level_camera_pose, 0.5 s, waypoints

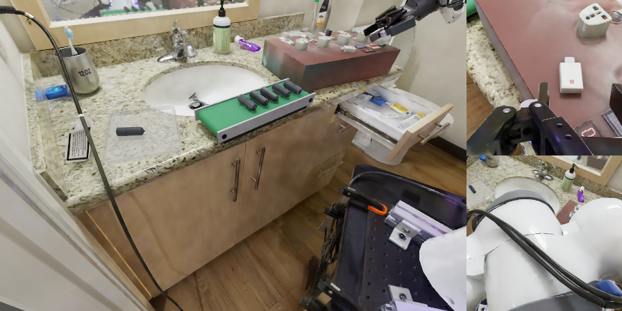R 440 209 773, -77 64 7, 10 0 100, 55. Camera 354, 3 70 71, 100 -4 0
R610552443423564507510500600055

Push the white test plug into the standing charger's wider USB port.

R610553443423564507509501600054
